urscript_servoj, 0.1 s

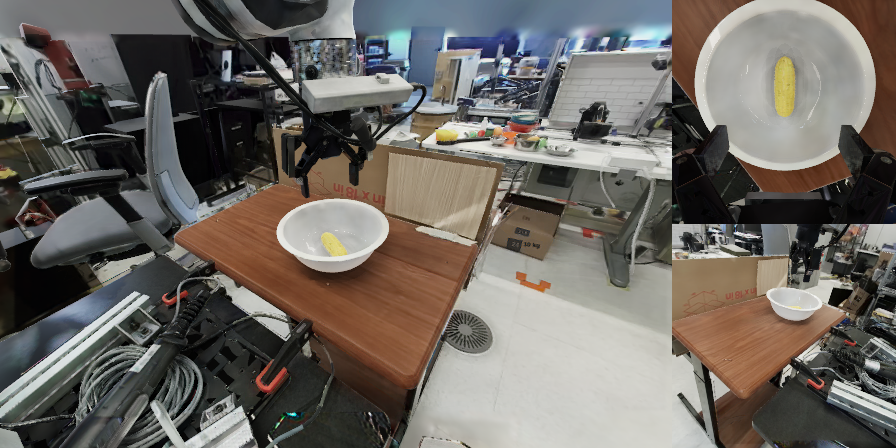R joints -3 8 -3 -133 0 141 -71, 517 -53 143, -1 0 -100, 90 -43 -1, 88. Camera 191 -332 349, 65 54 -54, 62 -79 -4
servoj([-0.0526, 0.1466, -0.0489, -2.3129, 0.0051, 2.4522, -1.2326])
rq_move(0)

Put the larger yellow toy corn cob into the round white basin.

halt
